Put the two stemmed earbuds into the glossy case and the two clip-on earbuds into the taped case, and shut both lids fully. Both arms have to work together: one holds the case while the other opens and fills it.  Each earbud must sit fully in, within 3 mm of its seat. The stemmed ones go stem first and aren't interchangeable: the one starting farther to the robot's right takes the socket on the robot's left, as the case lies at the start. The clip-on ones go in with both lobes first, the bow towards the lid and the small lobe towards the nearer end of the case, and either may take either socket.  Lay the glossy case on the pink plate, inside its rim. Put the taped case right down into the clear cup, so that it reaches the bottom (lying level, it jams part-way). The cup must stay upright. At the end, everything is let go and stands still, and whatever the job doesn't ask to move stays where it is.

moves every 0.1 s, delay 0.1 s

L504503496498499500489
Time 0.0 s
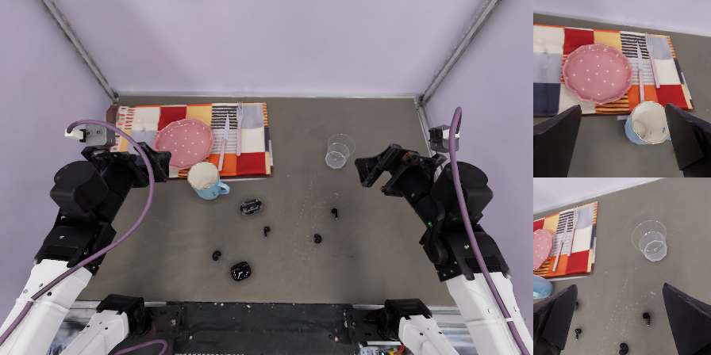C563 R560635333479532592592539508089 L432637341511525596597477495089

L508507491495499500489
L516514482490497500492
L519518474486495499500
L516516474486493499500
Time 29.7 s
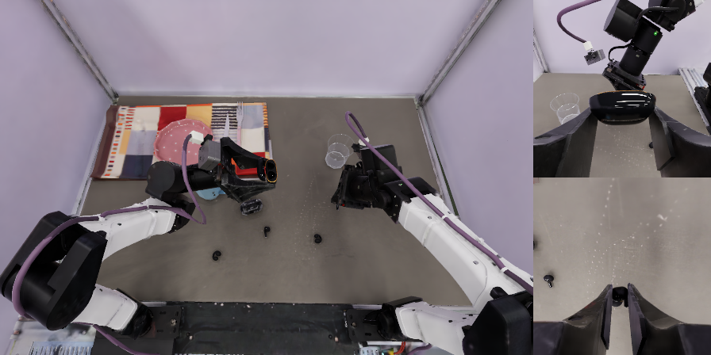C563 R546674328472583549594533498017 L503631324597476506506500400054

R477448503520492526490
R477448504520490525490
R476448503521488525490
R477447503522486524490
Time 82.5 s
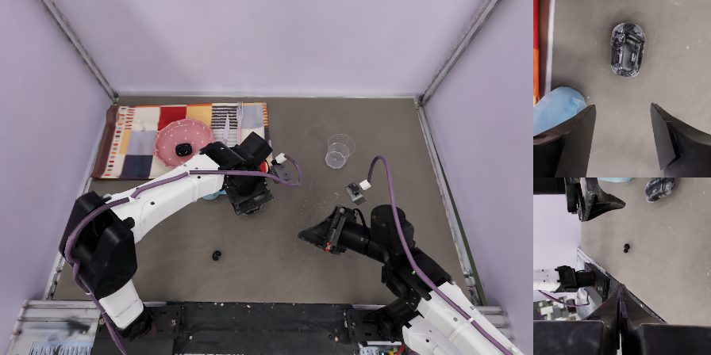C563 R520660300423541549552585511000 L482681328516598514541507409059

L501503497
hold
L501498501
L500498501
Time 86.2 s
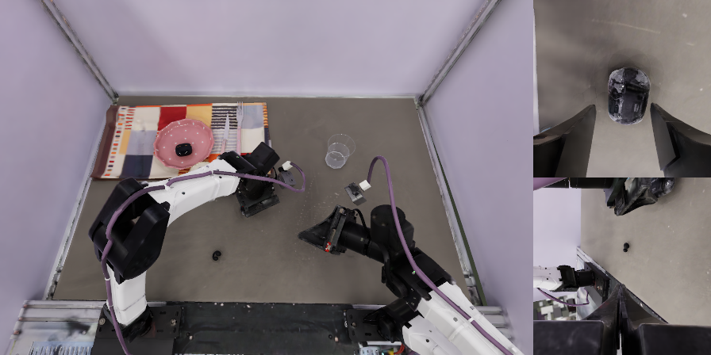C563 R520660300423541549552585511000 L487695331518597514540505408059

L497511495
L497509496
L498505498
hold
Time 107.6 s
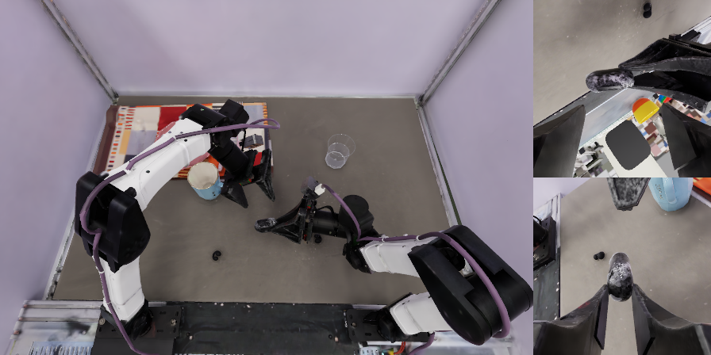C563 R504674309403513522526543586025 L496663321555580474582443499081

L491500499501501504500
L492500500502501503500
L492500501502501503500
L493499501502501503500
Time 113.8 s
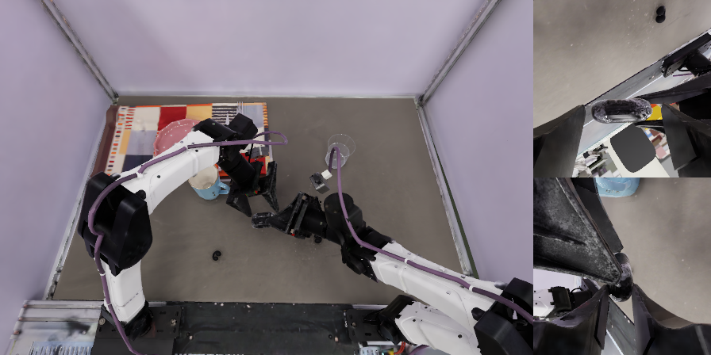C563 R502669311423541549553584511025 L498671317551582474584446496081

L503504499
L503504499
L502504499
L502504499
L502504499
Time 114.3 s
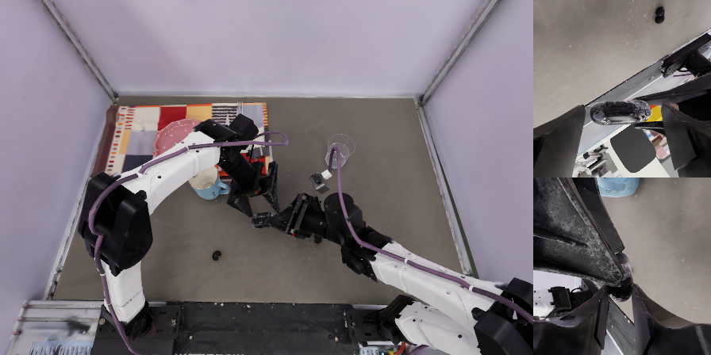C563 R502669311423541549553584511025 L499671317552582474584446496081

L501504499
L501504499
L500503500
hold
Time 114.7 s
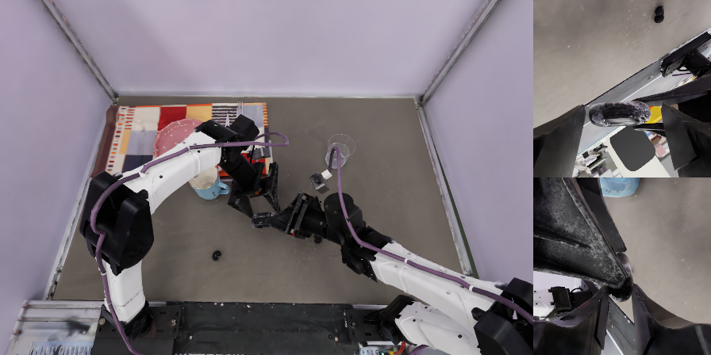C563 R502669311423541549553584511025 L499672317552581473584445497081

hold
hold
hold
L500499500500500500460
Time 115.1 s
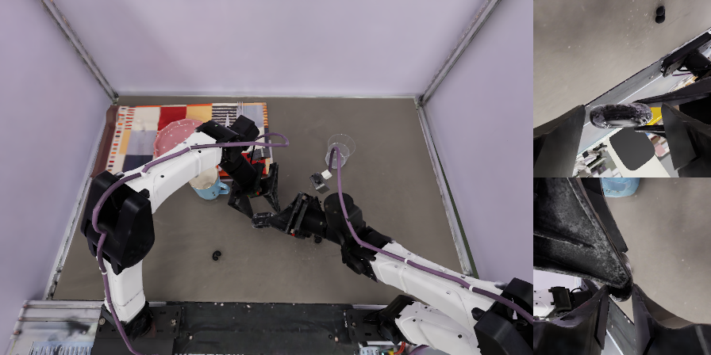C563 R502669311423541549553584511025 L499672317552581472584445497081

L500500500500500500460
L500499500500500500470
L501498499500500499480
L501498499500500499480
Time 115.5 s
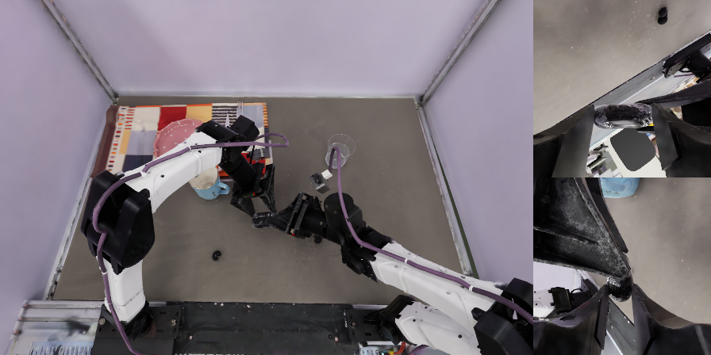C563 R502669311424542549553584511025 L499673317551582473584446496061

L501498500500500499480
L501498500
L501498499
L501498500
L501498500
L501498499
L501498500
L501498500
L501498500
L501498499
L501498500
L501498500
L501498499
L501498499
L501498500
L501498500
hold
L501498500
L501498500
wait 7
R500501499502498500490
R500501499504497500490
R501501499510493500490
R501502498516490500490
R501502497521486500490 L501499499
R501503495524484500490 L502499498
R502502495525484501490 L502499498
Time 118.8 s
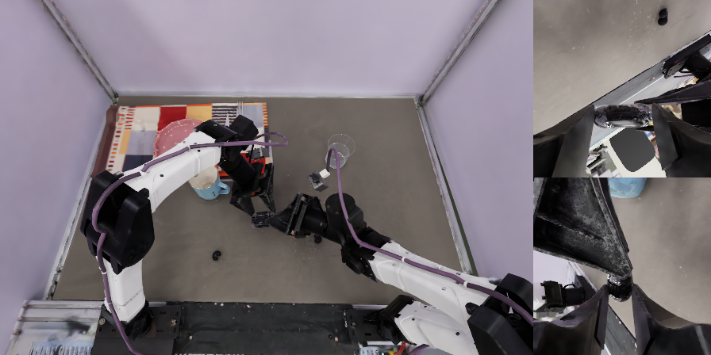C563 R502669311420537548552582524025 L498673318551582473584446497061

R502503494526484501490 L503499497
R503503494526484501490 L503498497
R503502494526484500490 L503498497
R503502495526484500490 L503498497
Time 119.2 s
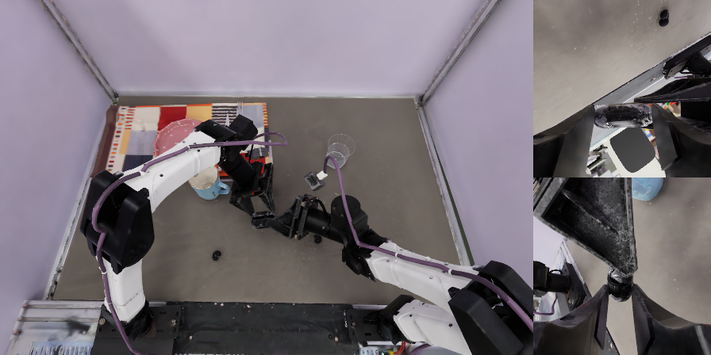C563 R502669311414528543547576545025 L498673318551582474585447497060

R504503495527484500490 L503498497
R504503495527484500490 L503498497
R504503495527484500490 L504498496
R504503495527484500490 L504498496
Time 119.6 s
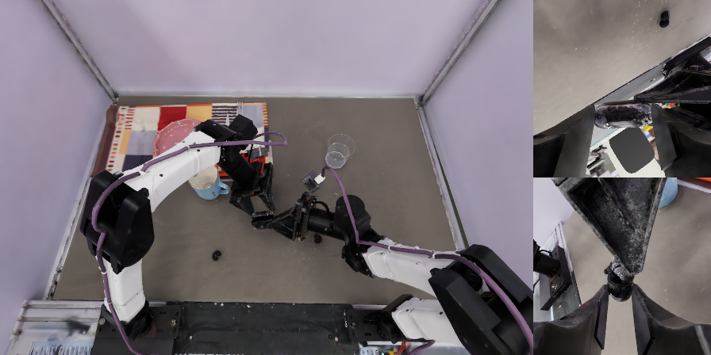C563 R502670311408519535539564567025 L498673318551582474585447497060

R504503495527484500490 L504498496
R505503495527485500490 L504498496
R505502496527485500490 L504498496
R504502496526485499490 L504498496
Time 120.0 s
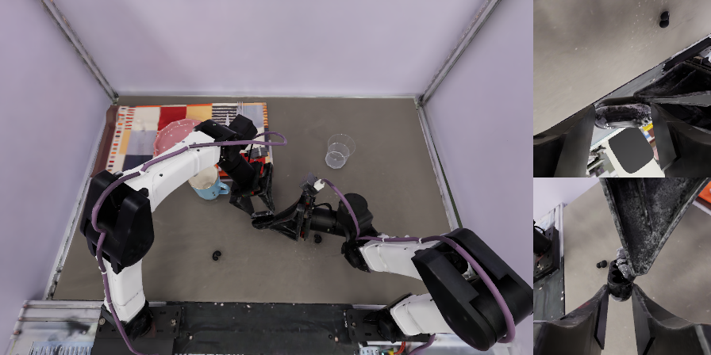C563 R502671311403511523526544586025 L498673318551582474585447498059

R504502497526485499490 L504498496
R503502498525485499490 L503498497
R503503499525484500490 L502498498
R502503500524485500490 L502499498
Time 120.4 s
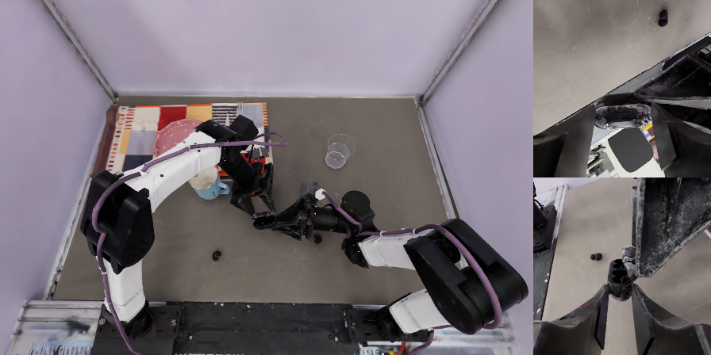C563 R503671310401507512513522597025 L498673318551582473585447498059

R502503500524485500490 L502499498
R502502500519488499490 L501499498500500499483
R504502501515492499490 L494503503501499504500
R505502503510496499490 L488506507502497506500
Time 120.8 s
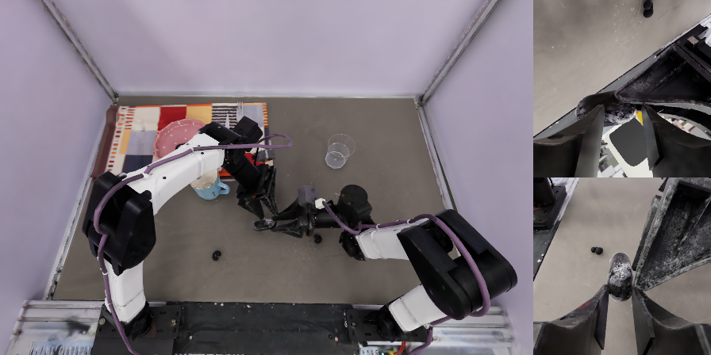C563 R502671309400506497497502600025 L502670315555578470580441496041

R505502503506499499490 L487507507502497507500
R505502504503501499490 L488507507502497507500
R505502503 L489507506502497507500
R504502503 L490507506502498506540
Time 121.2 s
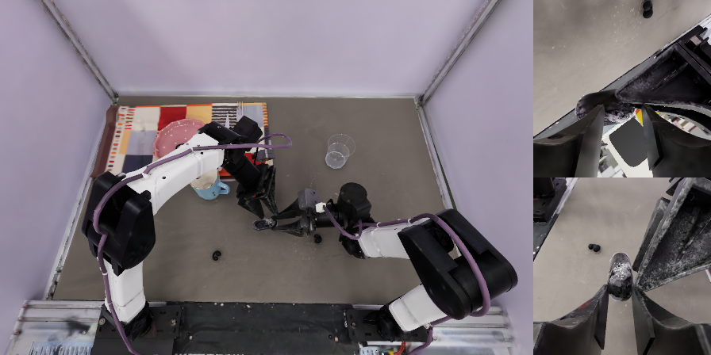C563 R503671309400506495495495600025 L502670315555578470581441496041

R503502501 L493505504502499504540
R502501500 L496503502501500502530
L499502500
L500500500
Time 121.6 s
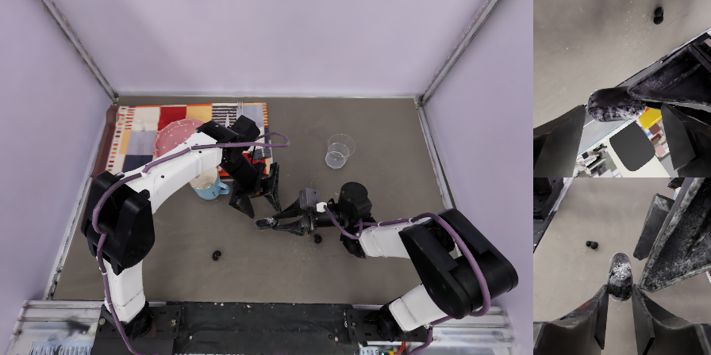C563 R503672310400507496496495600025 L500672317552581473583445497080

R500498499
R500497499
R500498499 L498495501
L495491503
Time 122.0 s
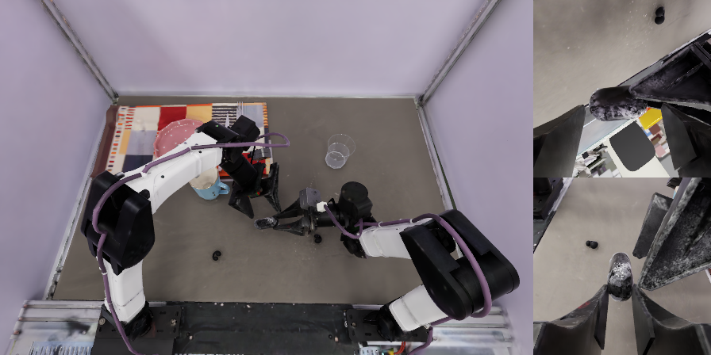C563 R504672310400507497496495600025 L499672317552581473584446497081

L491485505
L490480507
L491478507502501498500
L493480505502502498500
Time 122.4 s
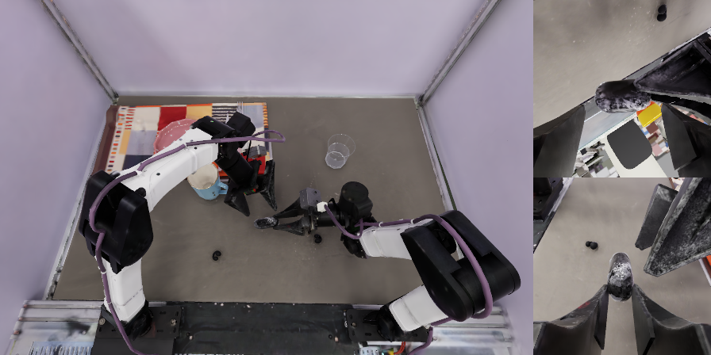C563 R504672310400507497496495600025 L496670318551581472584446499081

L494483503502502499500
L496486502502502499500
L496488502
L496488503
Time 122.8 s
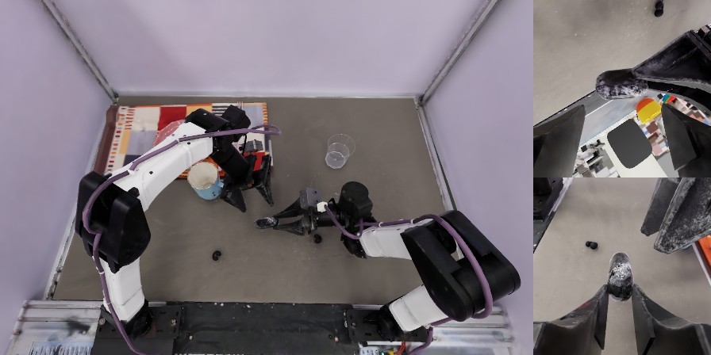C563 R504672310400507497496495600025 L495666319551581473584446499081

L496487504502502498500
L497487505502502498500
L498490504502502498500
L500493502
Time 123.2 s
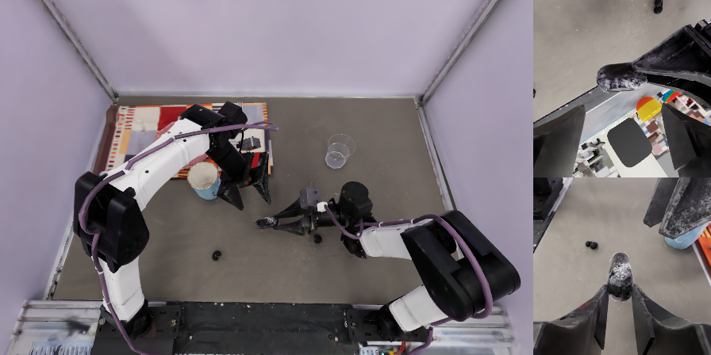C563 R504672310400507497496495600025 L493663320551581473584446498081

L501496501
L501496501
L502496502
L502496502
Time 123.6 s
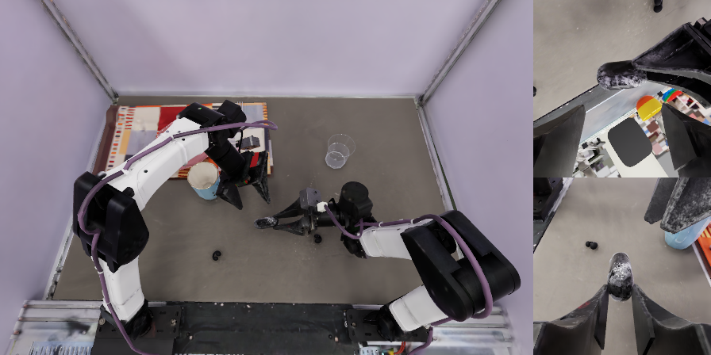C563 R504672310400507497496495600025 L492663320551581473584446498081

L502496502
L502497502
hold
hold
